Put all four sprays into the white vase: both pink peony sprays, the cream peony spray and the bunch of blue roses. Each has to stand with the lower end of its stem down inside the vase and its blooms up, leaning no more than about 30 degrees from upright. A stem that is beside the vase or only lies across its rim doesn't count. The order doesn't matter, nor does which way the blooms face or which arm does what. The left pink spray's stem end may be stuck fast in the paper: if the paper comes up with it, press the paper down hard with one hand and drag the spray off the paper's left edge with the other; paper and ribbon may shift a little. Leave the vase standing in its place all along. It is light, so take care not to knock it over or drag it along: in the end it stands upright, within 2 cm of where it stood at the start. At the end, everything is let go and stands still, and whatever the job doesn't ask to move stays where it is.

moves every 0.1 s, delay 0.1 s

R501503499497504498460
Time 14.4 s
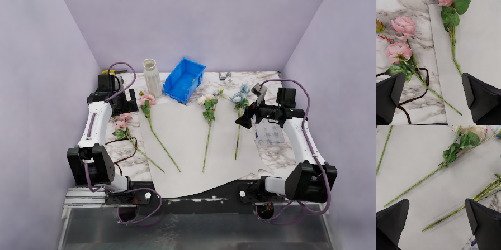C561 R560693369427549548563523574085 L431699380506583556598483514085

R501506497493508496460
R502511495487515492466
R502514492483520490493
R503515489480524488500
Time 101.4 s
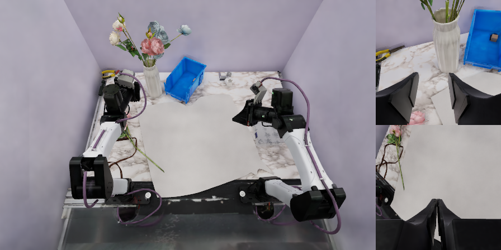C561 R545684355430554547571543556000 L440683401511520597598514486044

R468533473501483468500 L474535478475463516500
R468535475501484468500 L473526479478463516500
R468536476501484469500 L474525480478463516500
R467536476500486469500 L475529477477463515500
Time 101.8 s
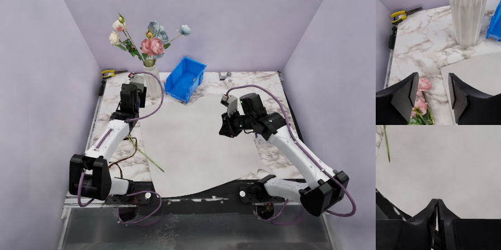C561 R532695345440574530566524572000 L438692396480540590595529509044

R464535476500487470500 L475530475477462514500
R460536475498489471500 L477528472478462514500
R459538474496493473500 L477526471479462515500
R459538474494497475500 L479526468478463516500
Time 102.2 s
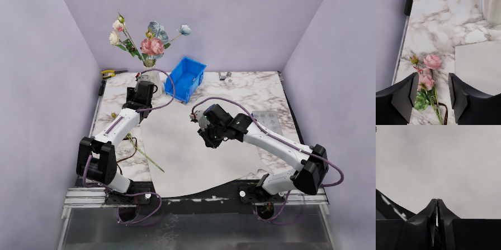C561 R517708336460590518555508583000 L436701392451553569586544527044

R460537474493501477500 L479525466478464517500
R461534473492503480500 L479524464478464517500
R462533473492505481500 L478523462478465517500
R463532471491506482500 L475526463477466514500
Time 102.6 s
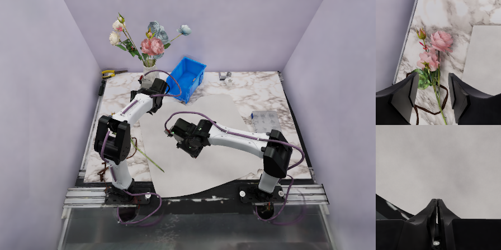C561 R504719330478597510553503585000 L435710388431558543572557538044

R464533470490507481500 L472529465477468511500
R466532469490507481500 L469533469478470506500
R483520476492506485500 L472520475484478504500
R499508482494505489500 L481507479489486503500
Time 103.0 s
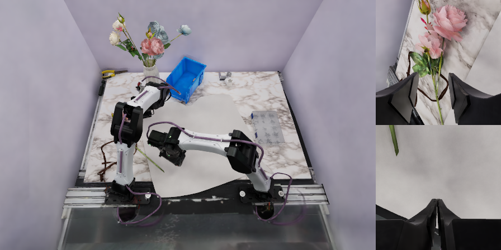C561 R487733323493600502556502583000 L429724383420559507556571544044

R512496487496504493500 L491495484494493503500
R510490492498503496500 L496491490496496503500
R506490493498502497500 L496491492497497503500
R505490494498502498500 L496491493496498503500
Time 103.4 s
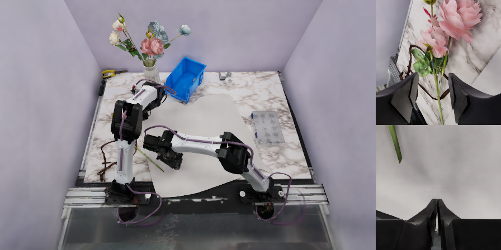C561 R489734321499600501558500581000 L427724381420559501553571545044

R504491494 L496493493496498503500
R502493496 L496496494496499503500
R501495497 L496499495496500503500
R499495498 L497501497497500502500
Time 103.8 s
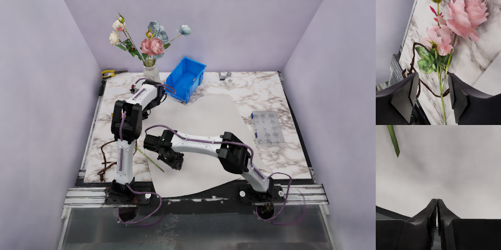C561 R490733320501600499560500580000 L427722380419558499552573545044

R498496499 L497501499
R497496499 L498500501
R498497500 L499499502
R498497501 L499499502
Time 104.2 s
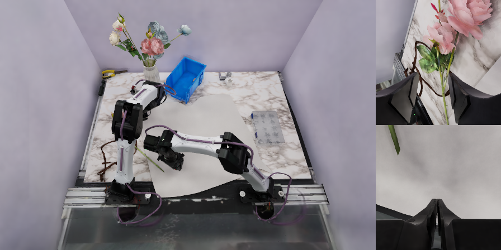C561 R490732319501600499559500580000 L426723379418558497551574543044

R498497501 L499499502
R498499501 L499499502
hold
R499501501
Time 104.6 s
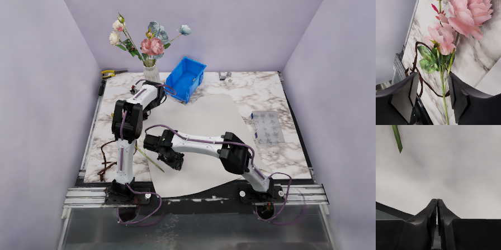C561 R490731319500600499559501580000 L426723379418557498551575543044

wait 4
R497504499500504499500 L498511499498499498500
R495506498500509498500 L496522497495497497500
R493509497499514497500 L491532495493496495500
R492514495499517496500 L487539492492494494500
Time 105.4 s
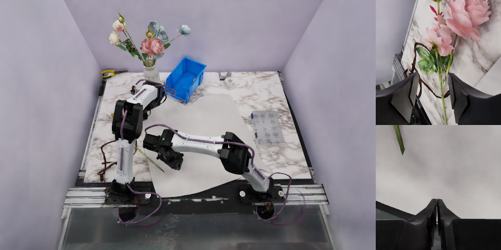C561 R487730320497600500563502577000 L425726380418557497550575543044

R495521493497519493500 L483537491493495494500
R498527491496520491500 L481532488495496495500
R499529491496521490500 L482529489495498495500
R499527491496521490500 L483526490497499496500
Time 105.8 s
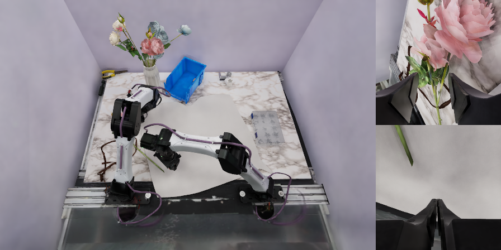C561 R484732319498600500576502565000 L419734378419558491550576542044

R498525491496521490500 L489519493498500496500
R497525490496521491500 L494513494498500496500
R501531491496517491500 L499507495498500497500
R504538491497513491500 L500505495499500497500
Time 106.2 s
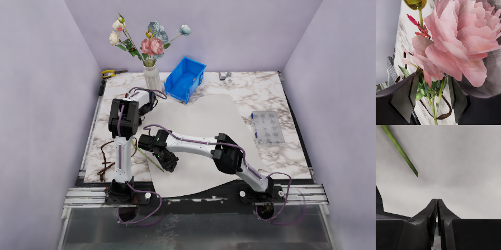C561 R481734317499600498586502550000 L416738378420559491551575542044

R509541493497508490500 L500504494498500497500
R512543494498504489500 L500504493498499497500
R519550494498502486500 L501504493499499497460
R526556494498501484500 L501504494500498497460
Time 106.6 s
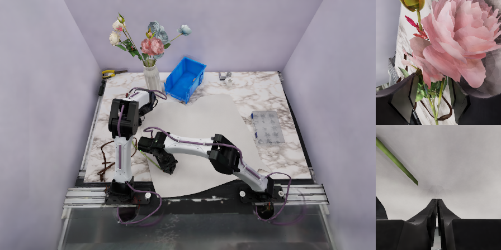C561 R480739316502600497589499545000 L416738377420559490551577539032

R531560493498500482500 L501502497500498497469
R535562493499500480500 L503502500501498497471
R540566493499500478500 L503502500501498497471
R543571492499500477500 L502502500501498498472
R543570492499499477500 L502502500
R542570493499500477500 L502501501
R541569493499500478500 L502501500
R541569493499499477500 L502501500
R542569493499499477500 L502501501
R541569493499499478500 L502501501
R543570492499500477500 L502501501
R542570492499499477500 L502501501
R541568493499499478500 L502501501
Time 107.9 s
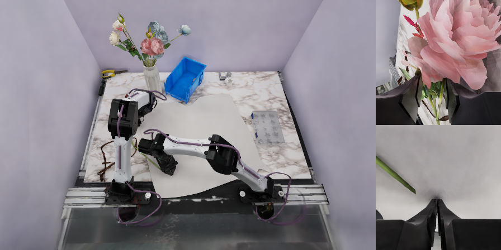C561 R481742316504600496589498545000 L416738376420559489552576539029

R541568493499499477500 L502501501
R542569493499499477500 L502501501
R541569493499499477500 L502501501
R543570493499499477500 L502501501
R543570492499499477500 L502501501
R543570492499499477500 L502501501
R541569493499499477500 L502501501
R541568493499499478500 L502501501
R541568493499499477500 L502501501
R543570493499499477500 L502501501
R542569493499499477500 L502501501
R543570493499499477500 L502501501
R542569493499499477500 L502501501
R500500500500500500500 L500500500500500500490
R500500500
R502502500
R502504499
R502504499
R502504500500500497500
R502506500499500496500
R502507500499500496500
R506512498498500493500
R512518497497500490500
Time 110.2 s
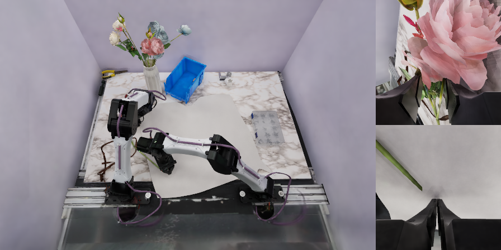C561 R478739317500600497589501545000 L416738376421560489552576539029

R513521496497500488500
R514521496497500488500
R514520496497500488500
R514519496497500489500
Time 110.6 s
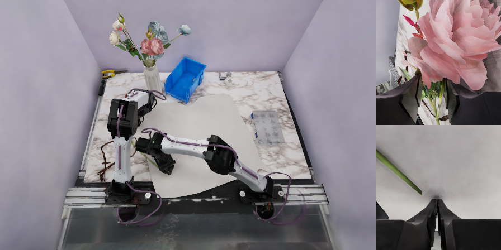C561 R478741317504600496589498545000 L416738376421560489552576539029

R514518496497500489500
R514519496497500490500
R514521496498500490500
R515522496498500491500
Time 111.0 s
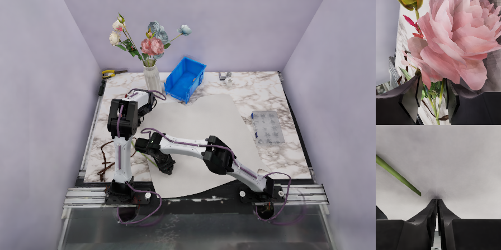C561 R478741317506600495589497545000 L416738376421560489552576539029

R515524496498500491500
R515525496498500491500
R515527496498500491500
R516528496498500491500
R516530496498500491500
R516531495498500491500
R518534495498500491500
R519537495498500490500
R520539495498500490500
R520542494497500490500
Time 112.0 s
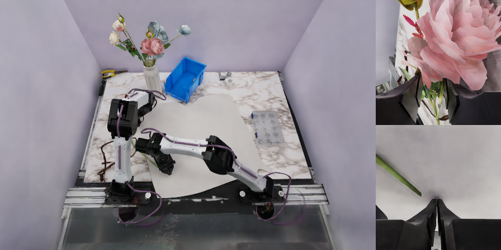C561 R478741317505600496589497545000 L416738376421560489552576539029

R521545494497500489500
R521548494497500489500
R522550494497500489500
R523553494497500488500
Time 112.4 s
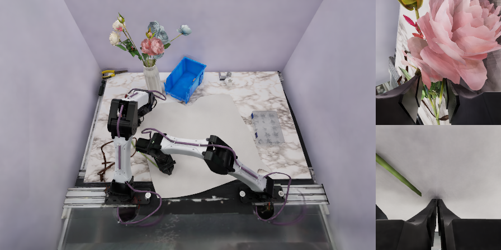C561 R478742317504600496589498545000 L416738376421560489552576539029

R523556494497500488500
R524559494497500487500
R525561493497500487500
R525561493497500487500
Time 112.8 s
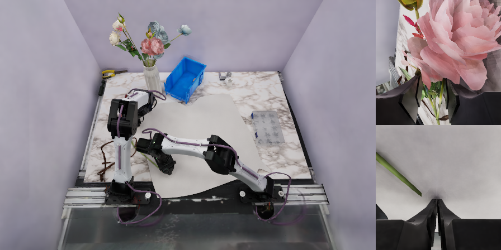C561 R478742317503600496589499545000 L416738376421560489552576539029

R525564493497500487500
R526567493496500486500
R527569493496500486500
R527571493496500485500
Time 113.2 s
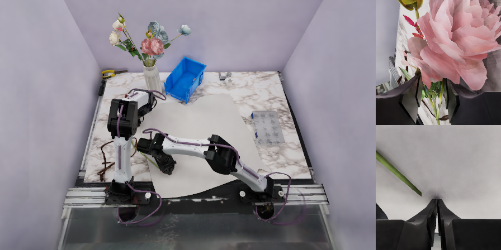C561 R478742317501600497589500545000 L416738376421560489552576539029

R527573493496500485500
R528575493497500485500
R528577493497500485500
R528578493497500485500
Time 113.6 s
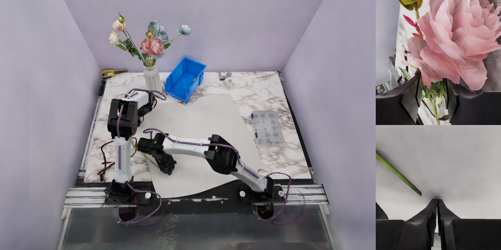C561 R478742317500600496589501545000 L416738376421560489552576539029

R527579493497500485500
R528581493497500485500
R528582493497500485500
R528582493497499484500 L500498501503503502490
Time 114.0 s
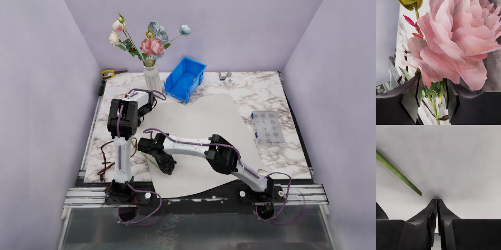C561 R478742317500600497589502545000 L416738376421560489552576539029

R528581493497499484500 L500497502505506504490
R528581493497499484500 L499493502509510506490
R530583492497499483500 L498491503511514509490
R529582493497499484500 L499487505514518511490
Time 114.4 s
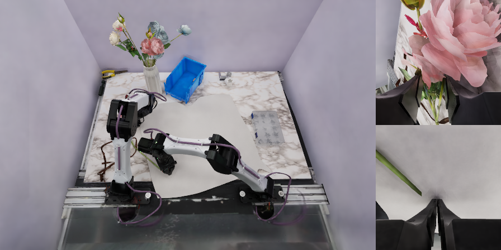C561 R478742317499600496589502545000 L415738376418558497552575542029

R528582493497499484500 L499484507515521513490
R528582494497500484500 L500480509516523515490
R528581494498500484500 L501477512517524516490
R528582495498500484500 L499474516515517515490
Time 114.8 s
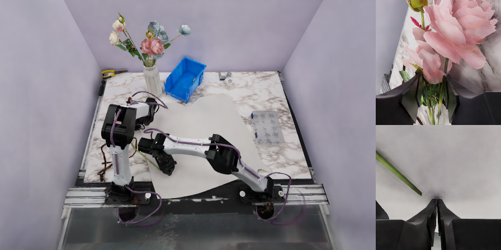C561 R478742316499600495589503545000 L414737375416549521553572545029

R528582496499500483500 L497471521513510514490
R528582496499500484500 L494468524512503512490
R529582496499500483500 L491464526515500513490
R530583496499499483500 L487460527518497514490
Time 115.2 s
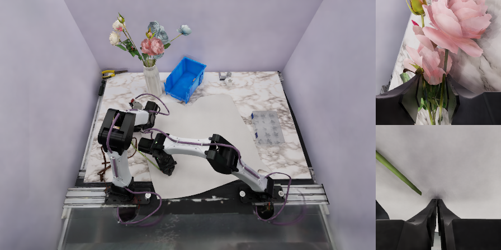C561 R478742316499600495589503545000 L415737376416547529555571544029

R528582496499499483500 L485455529521496515490
R530583495499499483500 L483452530523494516490
R531583494499499482500 L480448531526492517490
R532582494498499482500 L478446531527491517490
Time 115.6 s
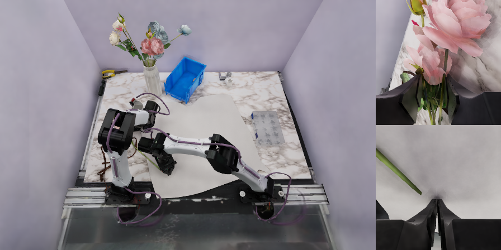C561 R478742317498600495590504544000 L415737377417546531555571544029

R531582493498499482500 L477443531529490518490
R533583492498499481500 L476442531530489518490
R534583491498499481500 L476441530530488518490
R536583490497498480500 L476442528529488517490
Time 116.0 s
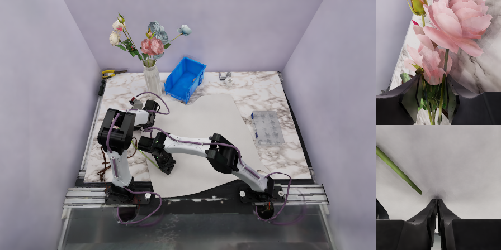C561 R477742318496600496590506544000 L415736379416544532555571545029

R537583489497498479500 L477443526529488517490
R536582489497498479500 L478444526528488516490
R537583489497498479500 L478444525528488516490
R538582488497498479500 L478444525528489516490
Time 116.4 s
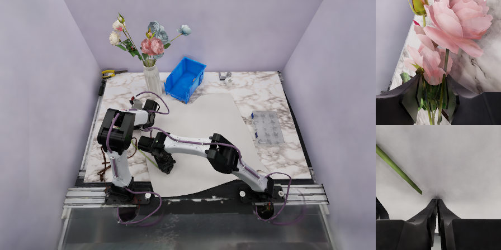C561 R476742318495600496590506544000 L414736380416544532554570546029

R538582489497498479500 L479444525528489516490
R538582488497498479500 L479445525528489516490
R539583488496498478500 L479445524527488516490
R539583488496498478500 L479445524527488516490
R539583488496498478500 L479445524527488516490
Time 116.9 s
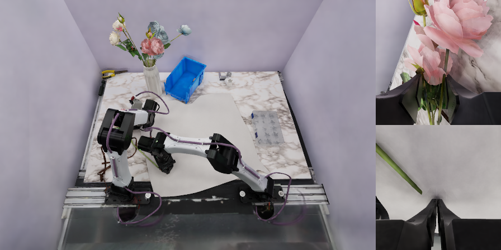C561 R476742318495600497590506544000 L414735380416543533554570546029

R539582487496498478500 L479445524527488516490
R539581488496498479500 L479445524527489516490
R539581488496498478500 L479445524527489516490
R539581488496498478500 L479445524527489516490
R540583487496498478500 L479445523527488516490
R540581487496498478500 L480446523527488516490
R540581487496498478500 L480446523527488516490
R540582487496498478500 L480446523527488516490
R540582487496498478500 L480446523527489516490
R540582487496498478500 L480446523527489516490
R541583487496498478500 L480446523527489516490
R541583487496498478500 L480446523527489516490
R540582487496498478500 L480446522526488515490
R539582487496498478500 L480446522526488515490
R540582487496498478500 L480446522526489515490
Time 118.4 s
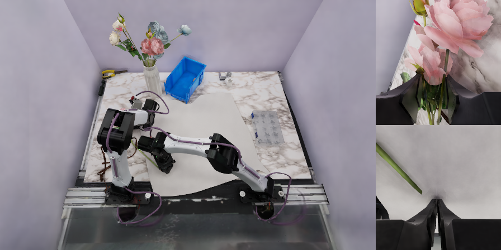C561 R475742318494600497590507544000 L414735380416542533553570547029

R541583486496498477500 L480446522526489515490
R541583486496498478500 L480446522526488515490
R541583487496498478500 L480446522526489515490
R541583486496498478500 L480446522526489515490
R539582487496498478500 L480447522526489515490
R540582487496498478500 L480447522526489515490
R540582487496498478500 L480447522526489515490
R541583486496498477500 L480447522526489515490
R540583487496498478500 L480447522526489515490
R540583487496498478500 L480447522526489515490
R541583486496498477500 L480447522526489515490
R540583486496498478500 L480447522526489515490
R541583486496498477500 L480447522526489515490
R541582486496498478500 L480447522526489515490
R541583487496498478500 L480447522526489515490
R541583486496498477500 L480447522526489515490
R540582487496498478500 L480447522526489515490
R540582487496498478500 L480447522526489515490
R542584486496498477500 L480447522526489515490
R541586486496498477500 L481447522526489515490
R541588486496498477500 L481447522526489515490
R541588486496498478500 L481447521526489515490
R541588486496498478500 L480447521526489515490
R540588487496498479500 L481447521526489515490
R539589487496498479500 L481447521526489515490
R539590487496498479500 L481447521526489515490
R539592487496498479500 L481447521526489515490
R539593487496498479500 L481447521526489515490
R539594487496498479500 L481448521525489515490
R539595487496498479500 L481448521525489515490
R500500500500500500500 L481448521525489515490
L481448521525489515490
R504509499 L481448521525489515490
R506511498499500496500 L482450520524489514490
R508512497499500496500 L485453517522490513490
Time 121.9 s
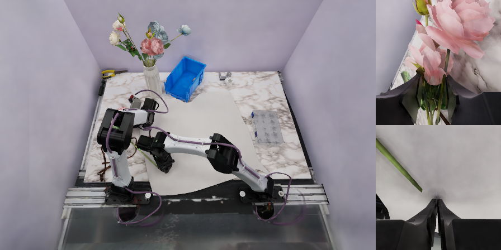C561 R473741319491600498589509544000 L412732383414538533550569552029

R510514497499500495500 L488458513520492512490
R512515496498500494500 L491466509517493510490
R513517496498500493500 L493475505513495508490
R514519496498500492500 L496486502508496506490
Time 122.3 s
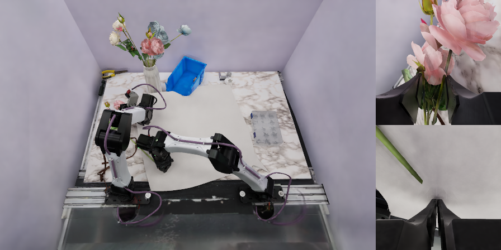C561 R472739319489599499589511544000 L410724386410528533543564563029

R514520496498500492500 L497493500504497505490
R514520497498500492500 L498497499501498503490
R514520497498500492500
R514520496498500492500
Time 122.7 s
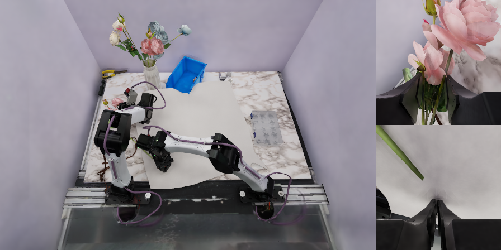C561 R472739319488599498589511544000 L409722387409524533540563567029

R514520496498500492500
R514521497498500492500
R514520497498500492500 L500502499
R514521496498500492500 L500503499
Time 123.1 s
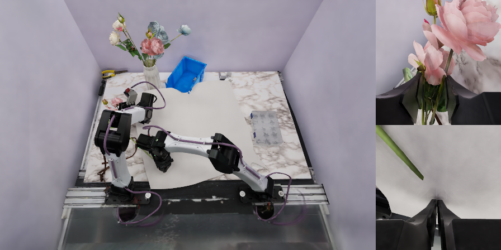C561 R472739319488599499589511544000 L409721387408523532539563567029

R515521496498500492500 L500503499
R515521496498500492500 L500503499
R515521496498500492500 L500504499
R515521496498500492500 L500504499
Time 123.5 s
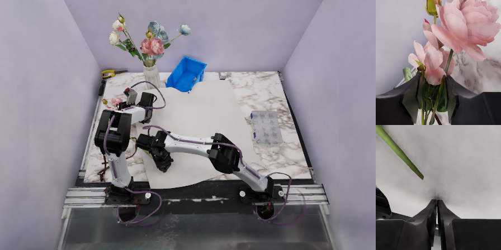C561 R472739319488599499589511544000 L409721387408522532539562568029

R515521496498500492500 L501504498
R517514495498500488500 L501505498
R520506494498500484500 L500504498
R527504491497500481500 L507508490495500497490
R531502489498500482500 L514514481490500495490
R536505487499500485500 L520518473486499492490
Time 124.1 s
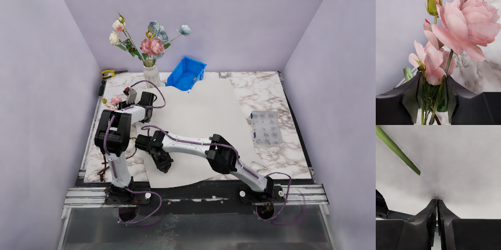C561 R475738317498600496590504544000 L409719387407522530537562570029

R536509488500500489500 L524523467482499491490
R529508491500501492500 L524527465480500489490
R517504497501501496500 L521530464477500488490
R505503502 L515533468475500487490
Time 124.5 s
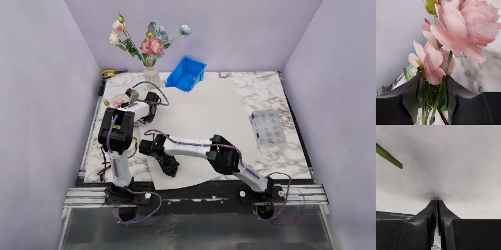C561 R484740313507599493589496545000 L413720383407525527537562569028

R503502504 L513535472474500486490
R502502504 L512536475473500486490
R501502504 L511536476472500485490
R501501504 L510535476471500485490
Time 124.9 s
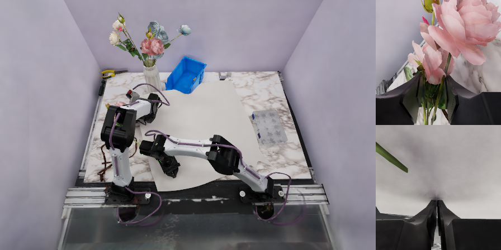C561 R484740313508599493589496545000 L414725382408533523539566564028

R501501504 L509535475471500484490
R501501504 L509536474470500484490
R500502504 L509535473470500484490
R500503504 L509534472469500485490
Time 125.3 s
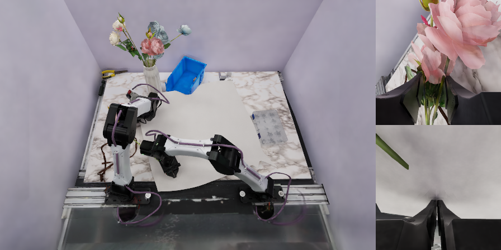C561 R485739313507600494590496544000 L415729383410540518542568560027

R500504504 L509532471469500485490
R500504504 L509527471472501487490
R500505504 L509522470474502488490
R501506504 L509518471477502490490
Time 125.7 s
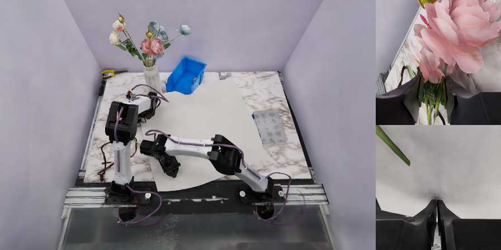C561 R484738313507600494590497544000 L415734383412546513545570556026

R501506504 L509517471478502490490
R501506504 L509516471478502490490
R501506504 L509516471478503490490
R501506504 L509516471478502491490
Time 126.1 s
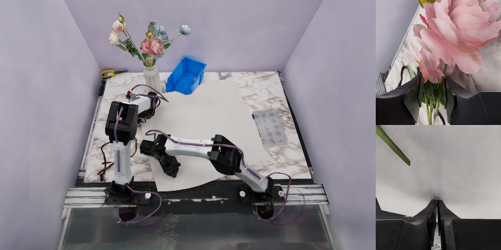C561 R484738313507600494590497544000 L415734383413547513546570555026

R500506504 L509515472480502492490
R500507504 L507513475483501493490
R500506503 L505508480487501495490
R501505500 L504504487492501496490
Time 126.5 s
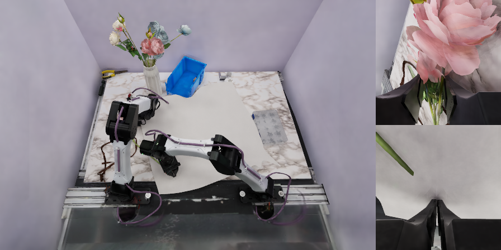C561 R484739314506600496590496544000 L416737379415552507549574545025

R502505499 L503504492496500497490
R503505498 L503503495498500498490
R503504498 L503503498
R503504497 L503503499
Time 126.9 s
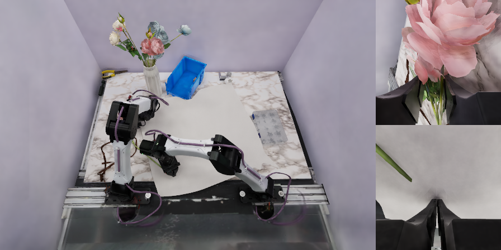C561 R484739314506600497590496544000 L415737376415553505550577541025

R503504497 L503503500
R502504497 L503503500
R502504498 L503503500
R501503498 L503503500
R501503498 L503503501
R501502498 L503503501
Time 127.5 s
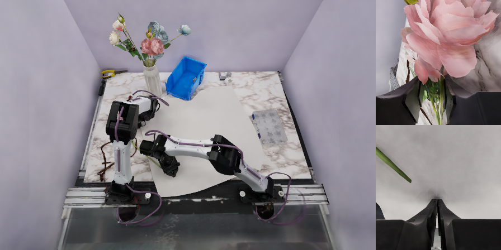C561 R484740314506600496590496544000 L416737376415553504550577540025

L503503502502499498490
L502503501502499498490
L503503502502499498490
R507488501 L502503502502499498490
R513476503 L502502502502499498490
R526462505500502497500 L502502502502499498490
R540448508501504495500 L502502502502499498490
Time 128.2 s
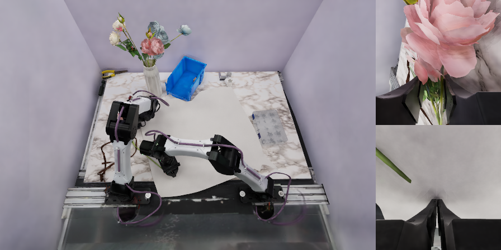C561 R485740314507600495590495544000 L416737376415553504550577539025

R555449512503510490500 L495501501502499498490
R560452514506514488500 L488499501503499498490
R563462514508518486500 L489499502503499498520
R564472513508520483500 L492500505505499498521
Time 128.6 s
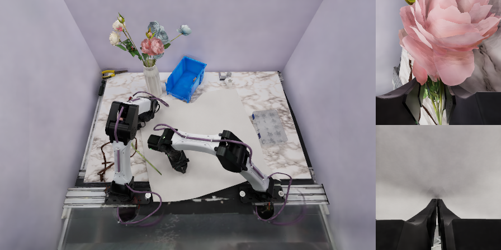C561 R500732317520598495592483534000 L415737373416554503552577537024

R564477513508521482500 L493500508505499499520
R563478514509522482500 L492496510507499503500
R560477513510521483500 L502487510508498503500
R558475512510520484500 L512477509508498503500
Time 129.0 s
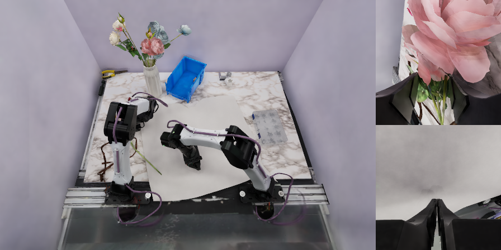C561 R518733321539592493591462515000 L415738373418557502554577534043

R548475510509517487500 L524467505509496500481
R540476507508514489500 L532457502510494498481
R527477504507509493500 L530452494512490494486
R517478501505505496500 L525451484513486489500
